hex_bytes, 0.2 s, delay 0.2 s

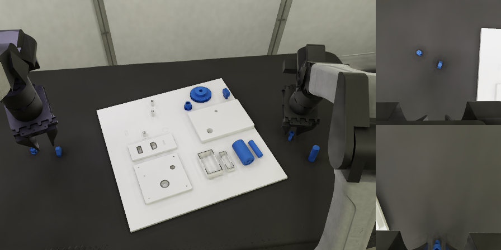R 259 679 579, 4 90 43, 100 0 -9, 26. L -303 569 454, -14 94 32, 91 0 42, 26. Camera 711, -1 75 66, 100 1 0

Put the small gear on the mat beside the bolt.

8797CB7488198327EBA64800800800800800800A53
